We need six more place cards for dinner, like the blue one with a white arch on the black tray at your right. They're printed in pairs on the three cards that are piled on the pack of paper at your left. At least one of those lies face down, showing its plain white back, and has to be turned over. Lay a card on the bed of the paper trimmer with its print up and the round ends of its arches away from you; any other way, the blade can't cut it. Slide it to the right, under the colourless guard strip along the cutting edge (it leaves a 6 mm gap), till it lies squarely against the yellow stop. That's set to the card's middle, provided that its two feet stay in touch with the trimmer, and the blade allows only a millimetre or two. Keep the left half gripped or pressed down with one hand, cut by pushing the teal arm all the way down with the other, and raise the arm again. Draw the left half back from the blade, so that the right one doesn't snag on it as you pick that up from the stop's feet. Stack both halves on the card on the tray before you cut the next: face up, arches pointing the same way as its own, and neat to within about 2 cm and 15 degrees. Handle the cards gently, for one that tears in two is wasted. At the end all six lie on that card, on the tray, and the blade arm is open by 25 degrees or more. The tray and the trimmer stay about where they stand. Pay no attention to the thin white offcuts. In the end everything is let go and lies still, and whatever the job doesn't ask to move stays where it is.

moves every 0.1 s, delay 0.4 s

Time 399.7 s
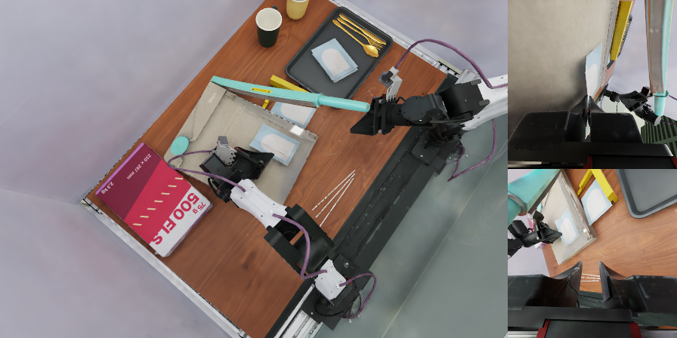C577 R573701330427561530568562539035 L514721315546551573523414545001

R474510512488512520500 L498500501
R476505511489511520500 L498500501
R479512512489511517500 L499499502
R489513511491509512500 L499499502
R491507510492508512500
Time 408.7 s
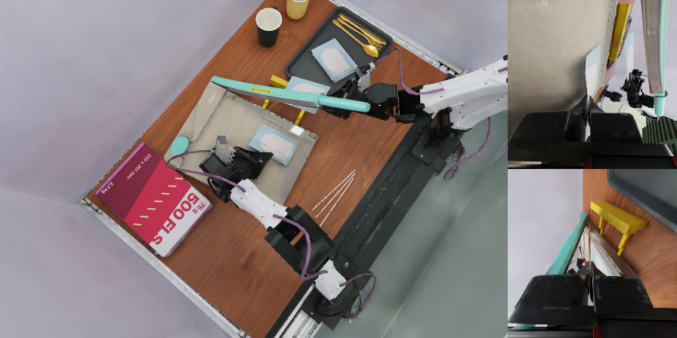C577 R549704353422539549537592486002 L514721315545551573524414545001

R533504540498514501500
R533506538498514501500
R533508536498514501500
R533511534498513501500
R533516532498513502500
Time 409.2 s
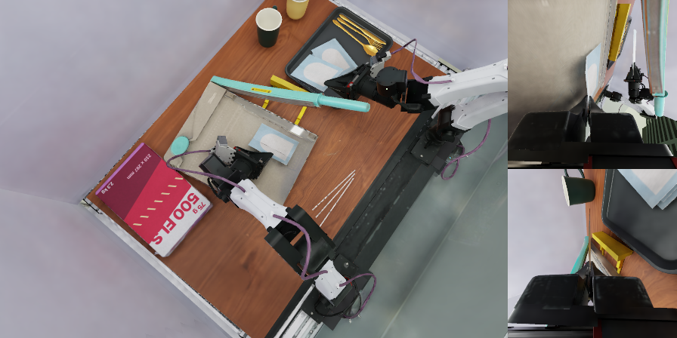C577 R559703370432537563530593478002 L514721315545551573524414545001

R530519529498512502500
R527522523498511502500
R521523517498508500500
R518523511498506500500
R515520508498505500500
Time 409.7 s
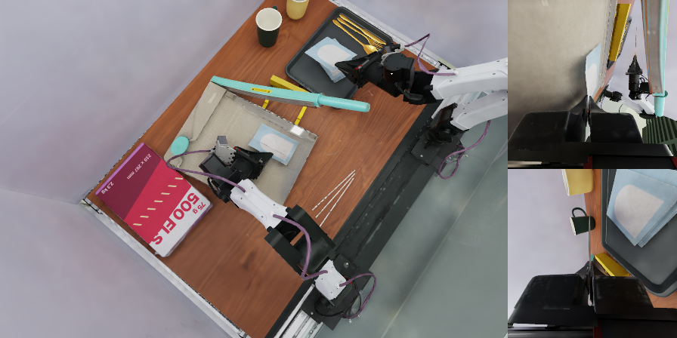C577 R570704387445536575522593471002 L514721315545551573524414545001

R514521506498505500500
R514520504499504500500
R513516502499503500500
R512515501
R510514500
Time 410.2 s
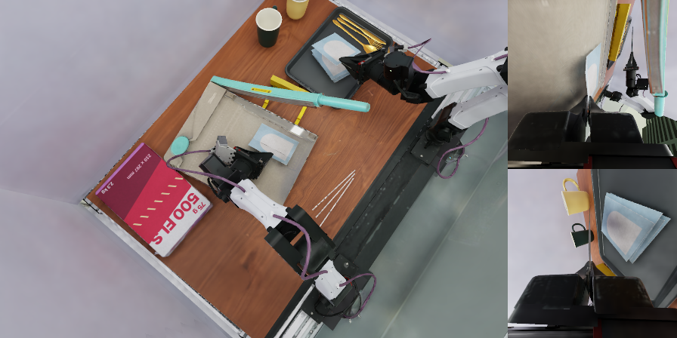C577 R574710393451537579518593468002 L514721315545551573524414545001

R510517499
R511520498498501498500
R511517498
R510512498
R510510498
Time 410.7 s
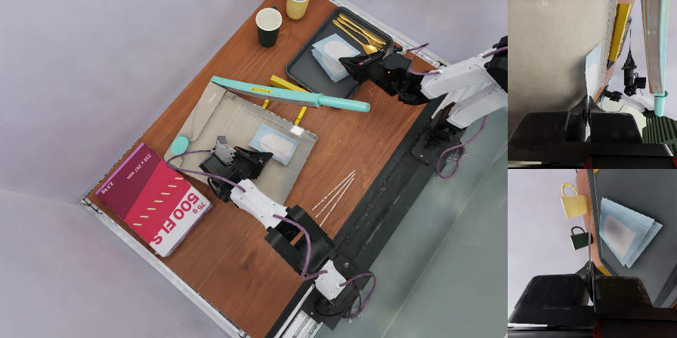C577 R574713394451536580516593468002 L514721315545551573524414545001

R510510497
R511511497498501497500
R511512497498501497500
R510511498498501497500
R506506499
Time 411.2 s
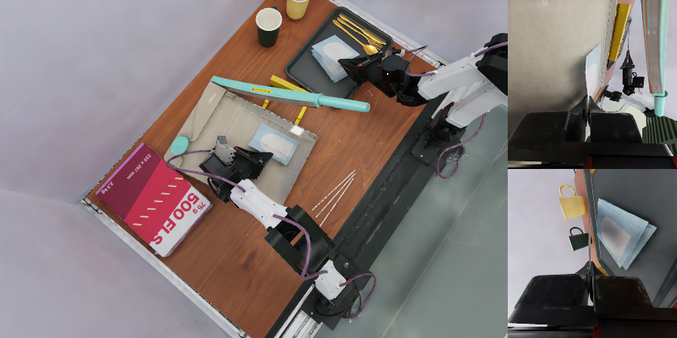C577 R574714395451535580516594468002 L514721315545551573524414545001

R502502500
hold
hold
R500505498498499498514
R501509498496499496509
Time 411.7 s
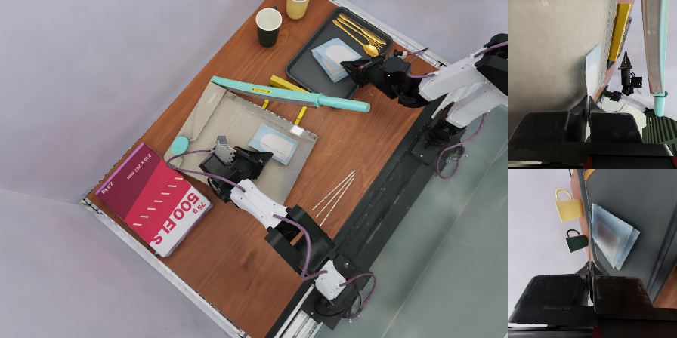C577 R577717394453538580518593467002 L514721315545551573524414545001

R501515497494498493511
R501519496493498492500
R500519495493497493500 L502489497
R498517493493497494500 L503477494
R502513486495498495500 L507467492500498499499
R506509479496498497500 L509459491501497499499
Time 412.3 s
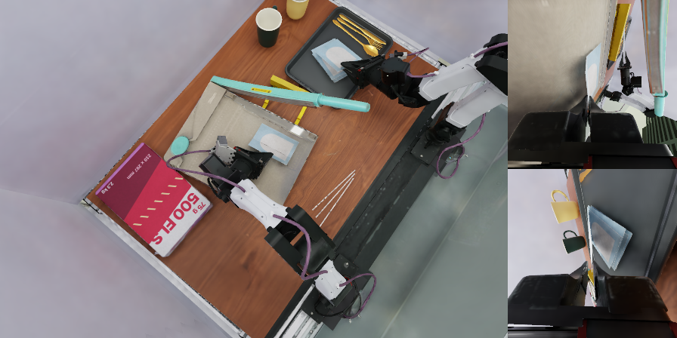C577 R578720394455542579521591464012 L514721315545551573524414545001

R511496471499496496508 L513463491503493497499
R516484465501494494508 L519474489502490493499
R513479474503496495506 L518490490501490491499
R511479474503494494509 L517495496503488490499
R513490470501492489509 L515494500505486491499
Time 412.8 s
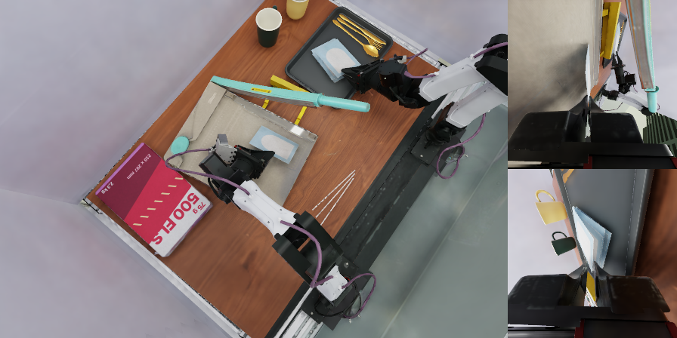C577 R581726388456550574529586458015 L515710314543550576525413543001

R514494467500490487506 L517493501506486491499
R507492463499487492500 L518488504508485492499
R501495460498485495500 L516486506509483493499
R497500463497486496500 L514489505508484493499
R492498459496484499505 L513488505508483493499
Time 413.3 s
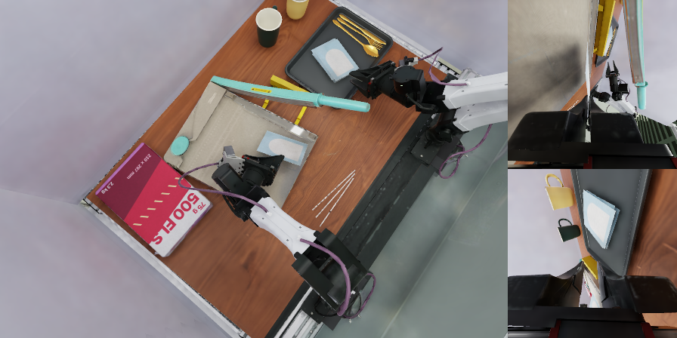C577 R583712378448545573529589466028 L523709309537545581506411546001

R490495458495483501505 L512487506509481493499
R489493461495484503500 L512489505508482494499
R488489459494484504500 L513487504509481493499
R487487457494483505500 L511485505510480493499
R488487459494484505500 L509486503509481493499
